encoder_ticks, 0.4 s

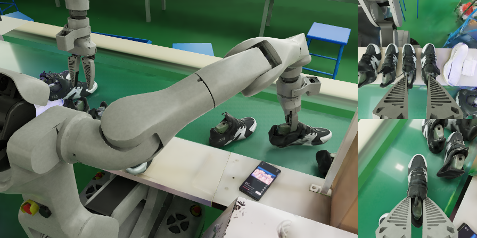R joints 29 -38 -158 -47 -160 -29 -49, 649 -515 78, 22 -19 -96, -87 -48 -10, 31. L joints -50 26 157 -73 -31 -76 -64, 434 235 203, -22 0 -98, -1 100 0, 57. Camera -315 -463 833, 71 30 -64, 38 -92 0
2377,1615,251,1513,225,1716,1488,31,1477,2346,3829,1222,1694,1185,1316,57

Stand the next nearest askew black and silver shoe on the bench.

2392,1613,250,1512,227,1708,1476,12,1477,2346,3829,1222,1694,1185,1316,59
